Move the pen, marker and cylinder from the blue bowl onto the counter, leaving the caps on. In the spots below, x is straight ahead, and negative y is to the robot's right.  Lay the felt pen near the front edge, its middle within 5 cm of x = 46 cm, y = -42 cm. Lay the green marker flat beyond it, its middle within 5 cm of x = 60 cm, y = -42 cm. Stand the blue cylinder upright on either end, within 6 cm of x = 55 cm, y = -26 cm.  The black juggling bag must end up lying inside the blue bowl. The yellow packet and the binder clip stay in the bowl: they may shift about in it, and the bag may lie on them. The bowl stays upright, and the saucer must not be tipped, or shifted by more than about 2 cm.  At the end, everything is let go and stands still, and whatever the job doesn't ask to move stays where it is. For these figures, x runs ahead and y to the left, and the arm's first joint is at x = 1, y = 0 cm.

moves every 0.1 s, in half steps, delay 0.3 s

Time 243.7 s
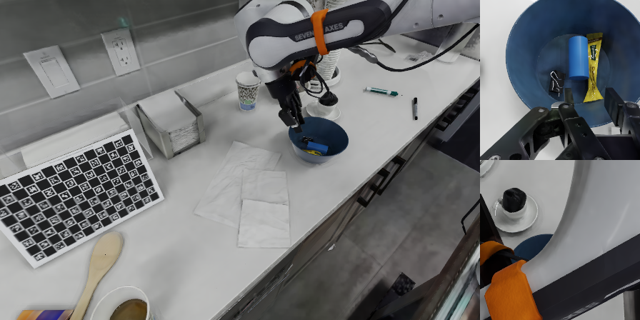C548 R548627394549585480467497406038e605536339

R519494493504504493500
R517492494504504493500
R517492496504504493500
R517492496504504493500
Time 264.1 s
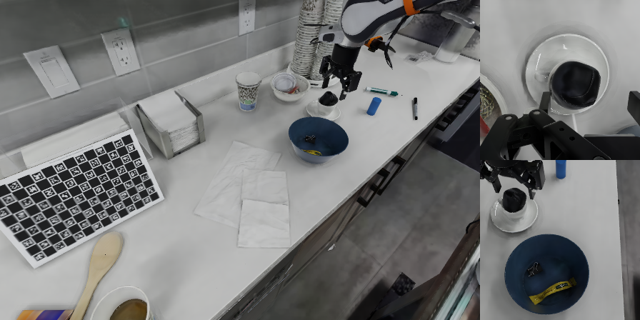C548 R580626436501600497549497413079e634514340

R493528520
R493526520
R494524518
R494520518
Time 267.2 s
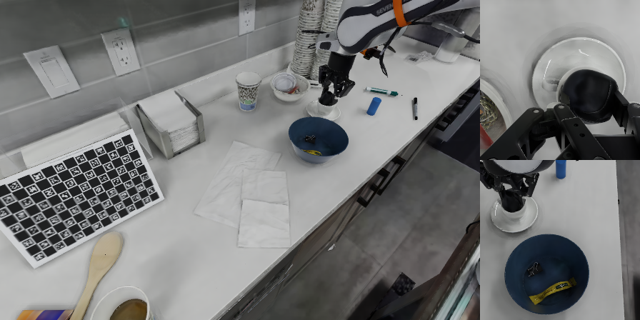C548 R579632439500600499549500413045e633517343

R501450498
R501418498
R501410498
R501416496
R502444493
R502468493
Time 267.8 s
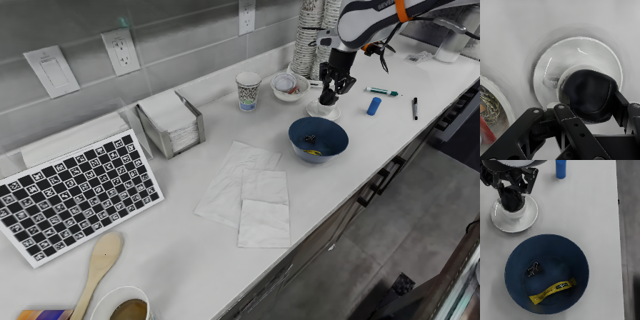C548 R579628439500600499549499413045e633516342

R500484494
R501490496
R501490496
R501490496
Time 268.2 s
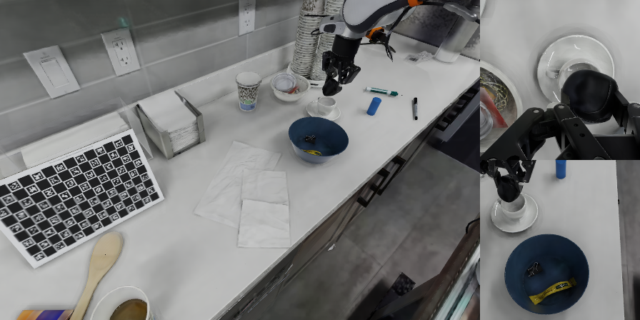C548 R580620439500600499549499413045e635513340

R501490496
R501490496
R501492496
R501496496
R501500496
R501502496
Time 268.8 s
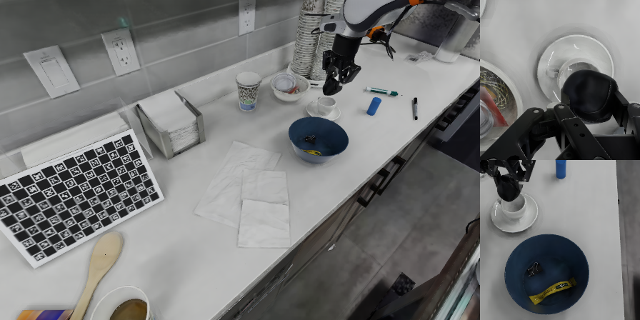C548 R579620439500600499549499413045e635513339

R501504496
hold
hold
hold
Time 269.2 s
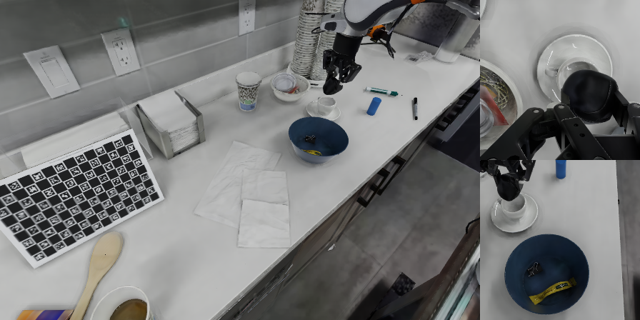C548 R580619438500600499549499413045e635513339

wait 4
R489500474
R482500445
R480500437
R477498425
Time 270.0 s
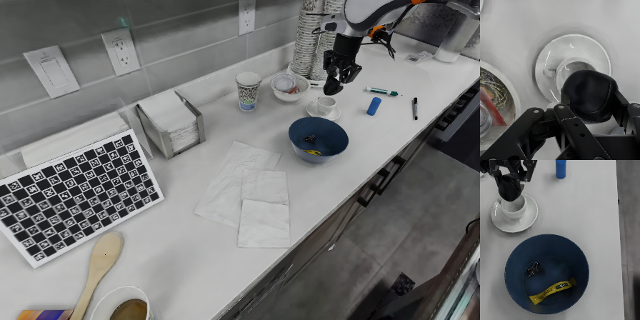C548 R580619438500600499549499413045e635512338

R478498419
R478498413
R477498409
R479496406
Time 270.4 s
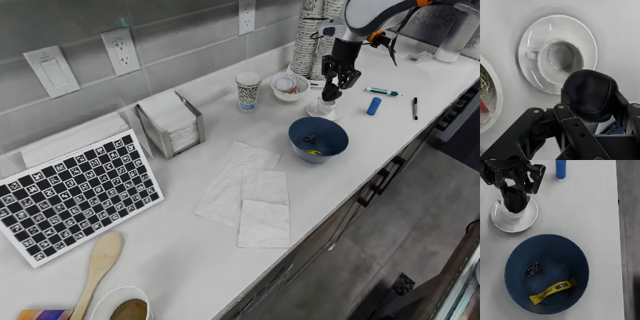C548 R576620428500600498549498413045e636509334

R479496408
R480500410
R480504412
R481508414
